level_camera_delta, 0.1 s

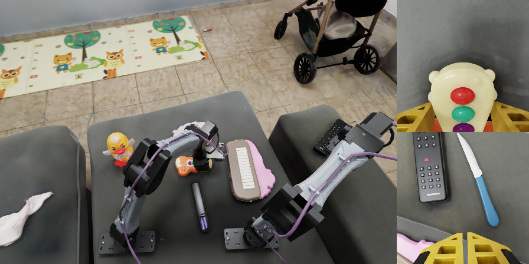R 480 657 336, 39 87 30, 62 -1 -78, 0. L 32 910 423, 17 99 1, 8 -1 -100, 47. Camera 935, 1 84 54, 100 -1 0

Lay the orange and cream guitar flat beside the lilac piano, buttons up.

R500500500500500500500 L500500500500500500462
